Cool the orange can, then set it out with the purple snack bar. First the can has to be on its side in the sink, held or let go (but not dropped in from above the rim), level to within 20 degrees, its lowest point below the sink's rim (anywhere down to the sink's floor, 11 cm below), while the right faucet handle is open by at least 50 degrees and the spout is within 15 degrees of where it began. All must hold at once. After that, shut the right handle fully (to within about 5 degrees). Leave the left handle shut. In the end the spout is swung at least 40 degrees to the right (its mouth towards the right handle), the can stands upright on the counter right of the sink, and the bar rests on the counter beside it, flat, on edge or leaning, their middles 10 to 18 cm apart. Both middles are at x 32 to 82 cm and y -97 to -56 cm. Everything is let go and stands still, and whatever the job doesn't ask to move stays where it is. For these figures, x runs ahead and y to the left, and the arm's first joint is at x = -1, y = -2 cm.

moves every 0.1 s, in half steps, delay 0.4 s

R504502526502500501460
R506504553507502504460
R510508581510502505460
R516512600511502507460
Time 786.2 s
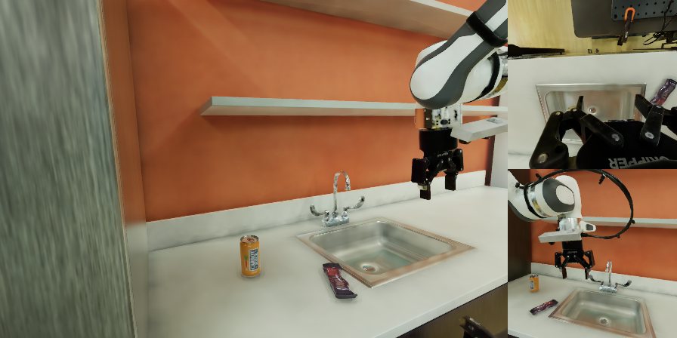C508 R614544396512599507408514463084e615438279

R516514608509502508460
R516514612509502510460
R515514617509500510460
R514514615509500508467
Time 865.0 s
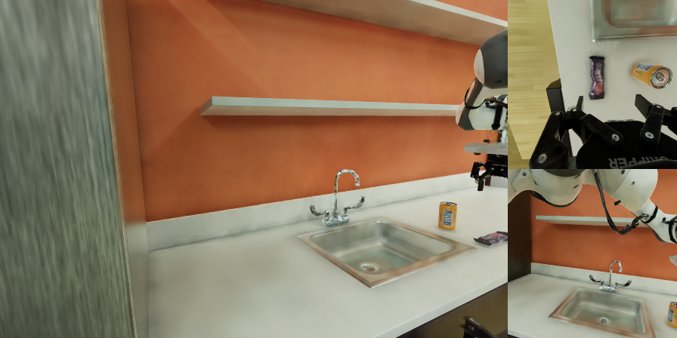C508 R707561453498600502463497593084e635467360

R504500505
hold
hold
hold
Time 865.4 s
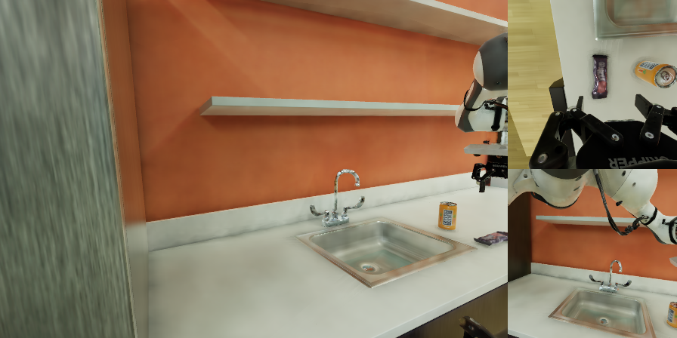C508 R708562452500600500464500593084e635468360

hold
hold
hold
hold
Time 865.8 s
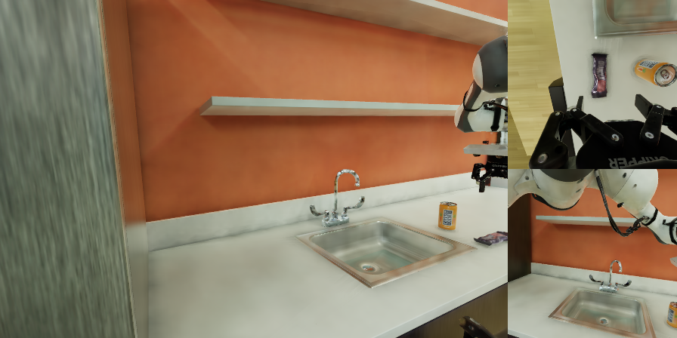C508 R709562453500600500464500593084e635469361

hold
hold
hold
hold
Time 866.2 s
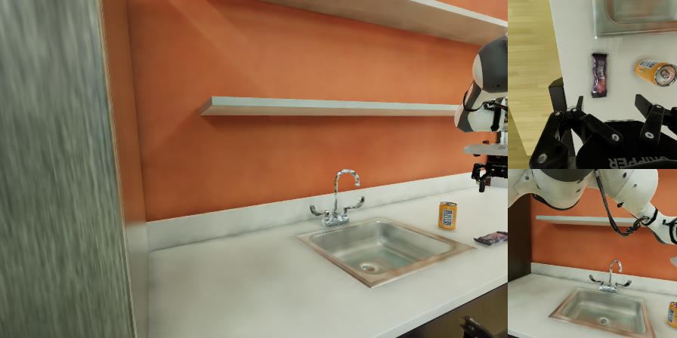C508 R709562453500600500464500593084e635469361

hold
hold
hold
hold
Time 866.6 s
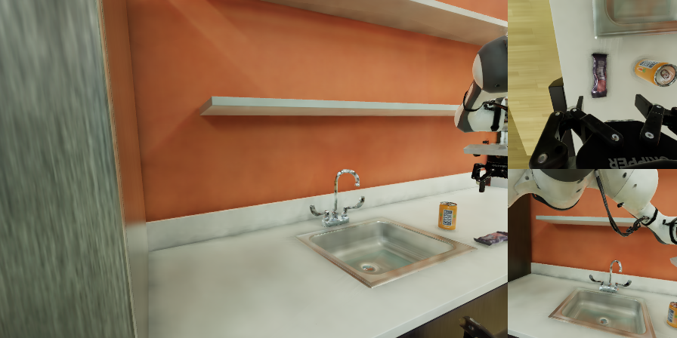C508 R709562453500600500464500593084e635469361

done
